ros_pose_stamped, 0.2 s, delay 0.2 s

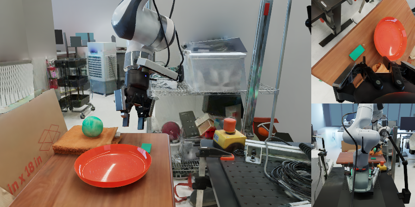R 556 -131 86, 1 51 -86, 64 66 40, 53. Camera 436 531 348, 8 -96 -28, -100 -8 0
pose: {position: {x: 0.5565, y: -0.1312, z: 0.0858}, orientation: {x: -0.327, y: -0.908, z: -0.249, w: 0.084}}
gripper: {position: 0.0534}

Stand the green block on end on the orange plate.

pose: {position: {x: 0.5398, y: -0.1482, z: 0.0769}, orientation: {x: -0.490, y: -0.818, z: -0.259, w: 0.156}}
gripper: {position: 0.0539}
